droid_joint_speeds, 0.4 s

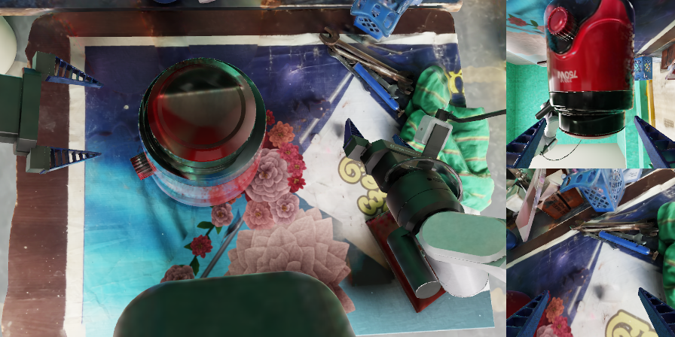R joints -39 -96 81 -136 24 47 55, 372 -314 113, 82 5 -57, -22 -89 -40, 102. L joints -41 53 -18 -72 121 87 -6, 397 133 209, -7 -88 -47, 100 -8 0, 103. Camera 148 -13 977, 20 -10 -98, -10 -99 8

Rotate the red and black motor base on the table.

[-0.14, 0.12, -0.10, 0.07, -0.38, 0.06, -0.05, 0.00, 0.00, 0.00, 0.00, 0.00, 0.00, 0.00, 0.00, 0.00]
